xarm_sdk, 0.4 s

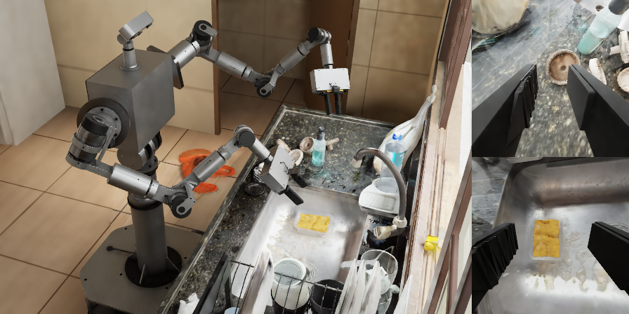R 571 -45 53, 66 14 -74, 5 -99 -14, 72. L 583 396 133, 32 -56 -77, -81 -58 9, 30. Camera 866 -1471 1181, -29 77 -56, 94 35 0
right.set_servo_cartesian([571.0, -44.9, 53.5, -169.4, -41.4, -4.0])
right.set_gripper_position(850)
left.set_servo_cartesian([582.5, 396.4, 133.4, 173.4, -39.4, -49.9])
left.set_gripper_position(356)

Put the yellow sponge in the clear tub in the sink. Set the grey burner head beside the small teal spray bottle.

right.set_servo_cartesian([570.7, -45.6, 58.0, -169.1, -41.6, -4.1])
left.set_servo_cartesian([583.6, 399.1, 138.3, 173.8, -39.6, -49.9])
left.set_gripper_position(355)
